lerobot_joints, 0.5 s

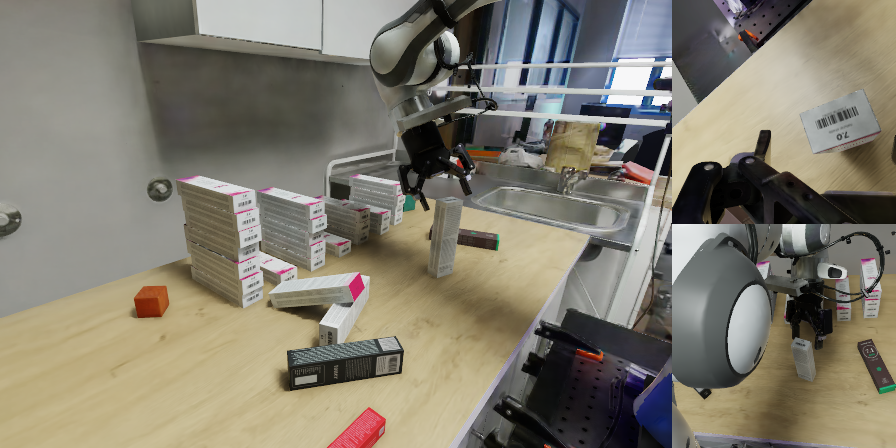R joints -11 13 -2 -112 -3 91 32, 424 -105 152, -56 7 -83, 59 74 -33, 88. Camera 135 569 365, 62 -70 -35, -75 -66 2
{"j1.pos": -10.6, "j2.pos": 13.3, "j3.pos": -1.6, "j4.pos": -111.8, "j5.pos": -3.0, "j6.pos": 90.7, "j7.pos": 31.6, "grip.pos": 99}

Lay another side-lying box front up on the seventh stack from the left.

{"j1.pos": -16.2, "j2.pos": 35.7, "j3.pos": 1.0, "j4.pos": -90.8, "j5.pos": 2.7, "j6.pos": 70.6, "j7.pos": 3.2, "grip.pos": 100}
